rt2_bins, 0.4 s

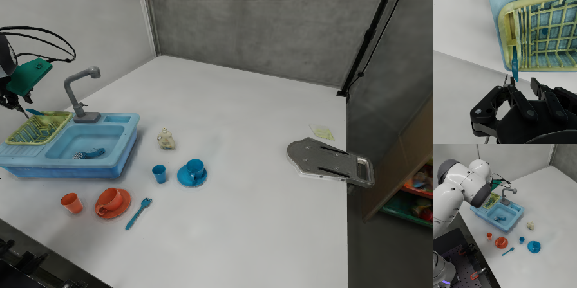R 544 490 162, 13 37 -92, -96 -19 -21, 39. Camera 218 -364 564, 68 29 -67, 39 -92 1

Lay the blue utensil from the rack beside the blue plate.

0 128 128 128 128 127 128 141
